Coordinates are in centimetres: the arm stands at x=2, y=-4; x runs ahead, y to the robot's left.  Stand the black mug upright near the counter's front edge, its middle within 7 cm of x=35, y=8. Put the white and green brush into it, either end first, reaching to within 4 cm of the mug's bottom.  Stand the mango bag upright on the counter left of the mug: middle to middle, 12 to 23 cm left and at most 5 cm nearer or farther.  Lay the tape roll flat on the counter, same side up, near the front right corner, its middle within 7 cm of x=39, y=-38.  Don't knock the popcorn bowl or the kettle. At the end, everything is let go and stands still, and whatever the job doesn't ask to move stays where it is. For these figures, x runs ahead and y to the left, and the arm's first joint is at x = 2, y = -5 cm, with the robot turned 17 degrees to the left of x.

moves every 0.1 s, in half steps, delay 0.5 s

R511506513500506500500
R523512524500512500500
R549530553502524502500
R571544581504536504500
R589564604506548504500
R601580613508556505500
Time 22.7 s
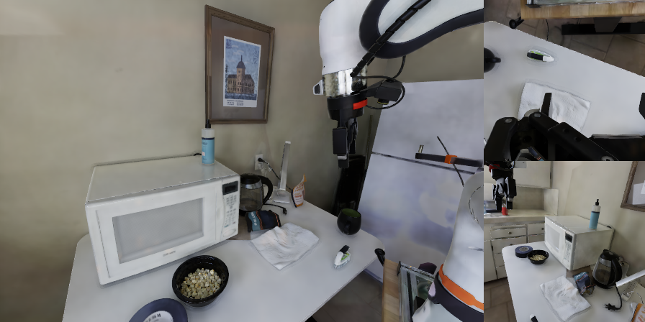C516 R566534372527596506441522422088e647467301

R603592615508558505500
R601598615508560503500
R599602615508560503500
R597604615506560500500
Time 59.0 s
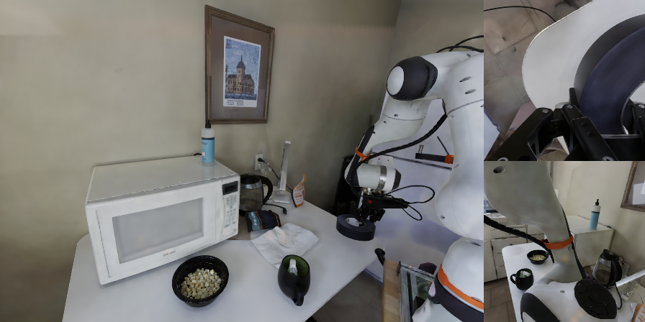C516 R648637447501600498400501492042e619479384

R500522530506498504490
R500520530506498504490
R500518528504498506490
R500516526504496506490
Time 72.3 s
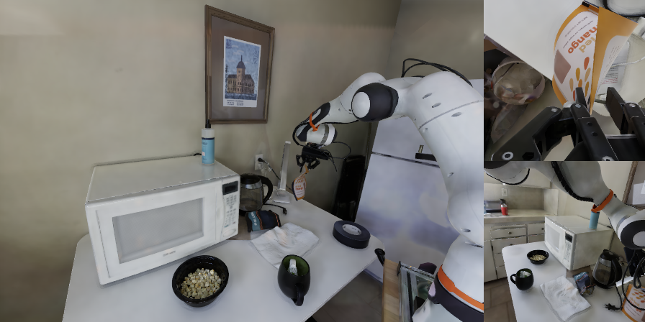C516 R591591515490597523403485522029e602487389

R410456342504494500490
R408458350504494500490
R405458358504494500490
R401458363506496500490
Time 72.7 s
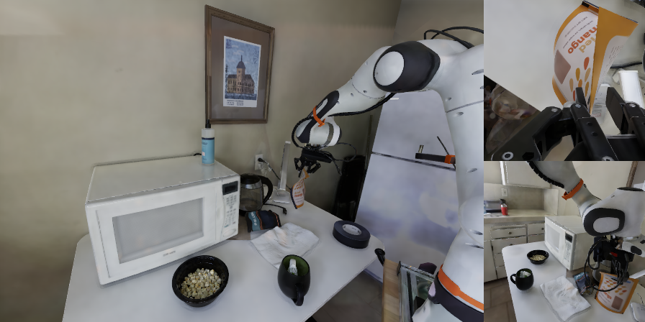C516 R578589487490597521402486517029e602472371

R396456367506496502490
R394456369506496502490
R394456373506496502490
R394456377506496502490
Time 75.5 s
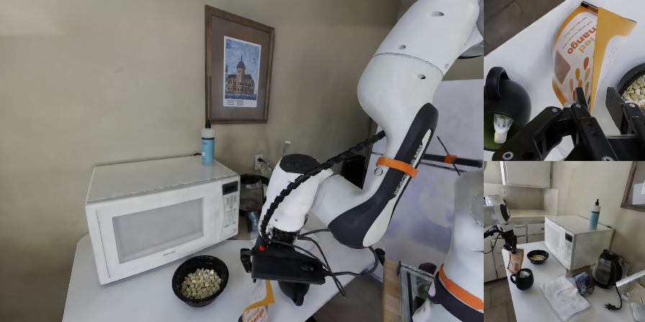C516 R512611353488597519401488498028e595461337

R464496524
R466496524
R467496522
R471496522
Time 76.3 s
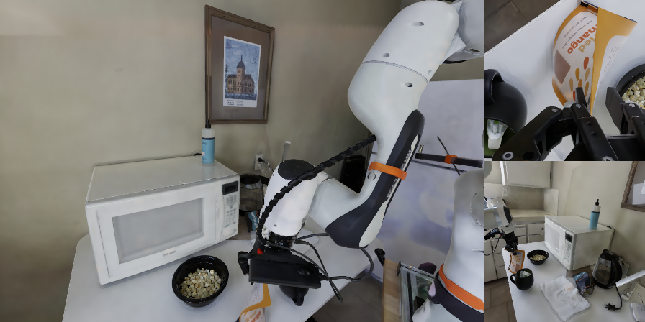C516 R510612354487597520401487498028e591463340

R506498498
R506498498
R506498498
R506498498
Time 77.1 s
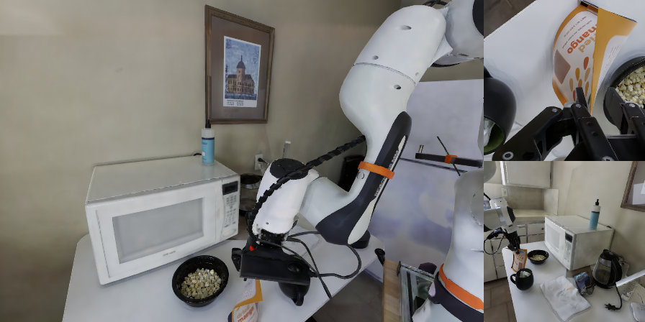C516 R507612357486597521401486499028e589463341

R504498496
R504498496
R504498496
R502498496
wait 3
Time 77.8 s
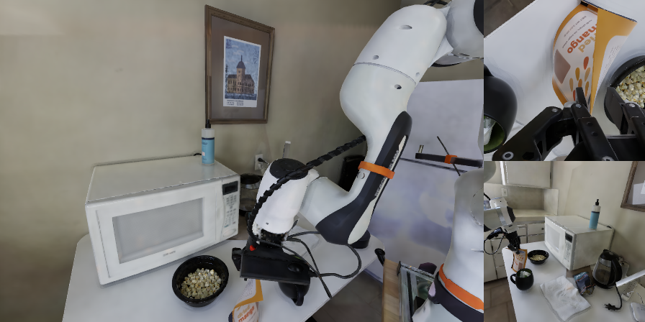C516 R507612357487597521401487498028e590463341

hold
hold
R496498500498500502540
R496496500498500502540
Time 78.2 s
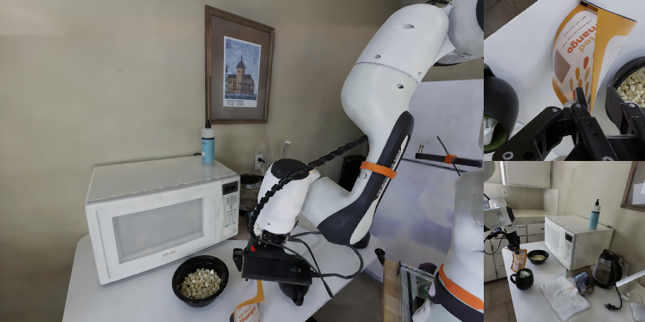C516 R508612357487597521401487498028e590463341

R498496500498500502540
R498498500498500502540
R502488496498500500540
R505476492498500500534
R509444487500498500525
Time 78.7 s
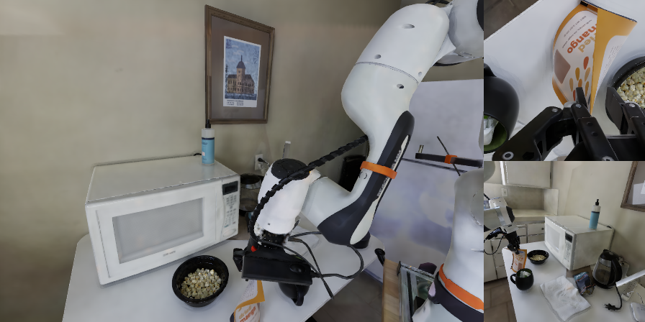C516 R508612357487597521401487498036e590463341

R517416485500496500516
R521394489502494498507
R524382496504494498500
R522392499506494498500
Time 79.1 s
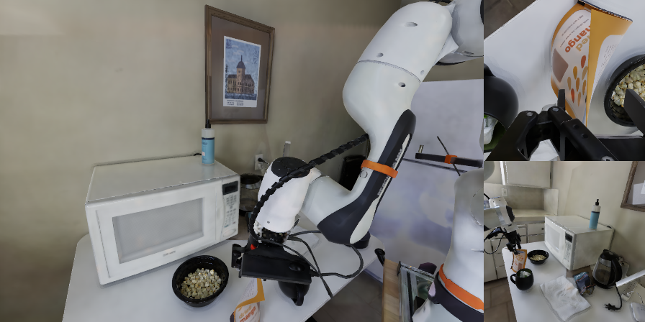C516 R507611356486597521401486500072e593462339

R520406499504494496500
R518434497502496496500
R514456497502496496500
R510478499500496496500
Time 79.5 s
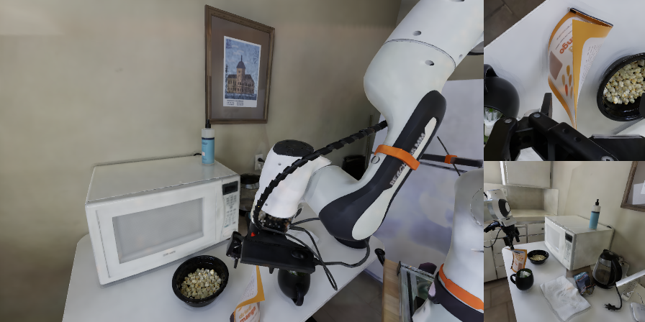C516 R507598354485597519401485501088e602459332

R508492499498496496500
R506500498498496496500
R504502498498496496500
R504502498498494496500
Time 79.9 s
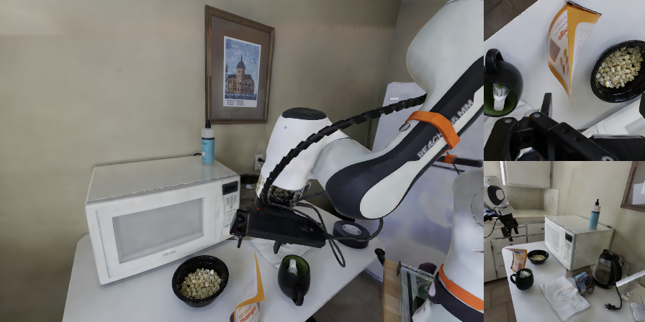C516 R508585354484596521401484500088e613457325

R502502498498494496500
hold
hold
hold
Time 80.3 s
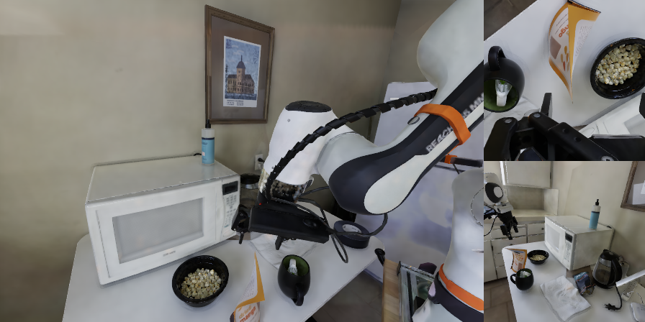C516 R509584354484596522401484500088e616457324

hold
hold
hold
R496498500
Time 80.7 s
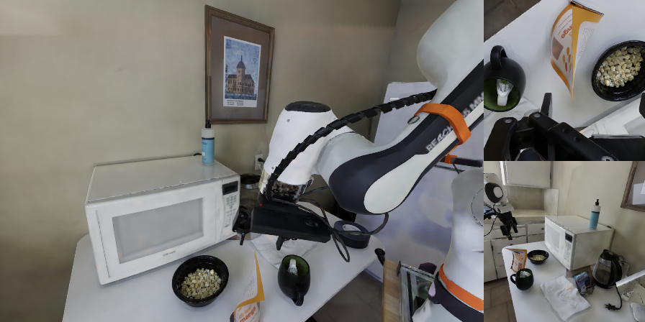C516 R510584353485597521401486498088e616457324

R496498500
hold
hold
hold
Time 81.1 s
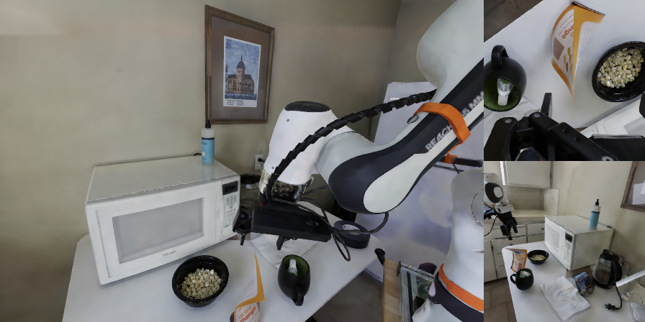C516 R510584353486597521401486498088e616457324

hold
hold
hold
hold
hold
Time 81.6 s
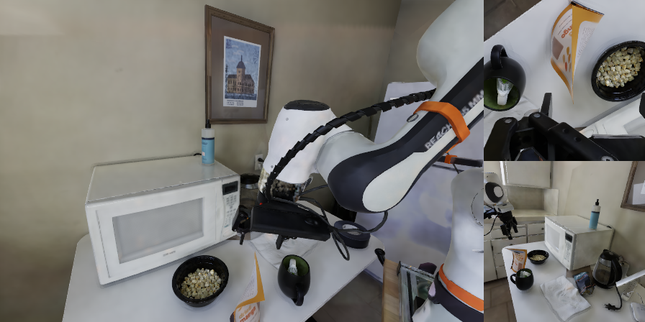C516 R509584353486597521401486498088e616457324

done
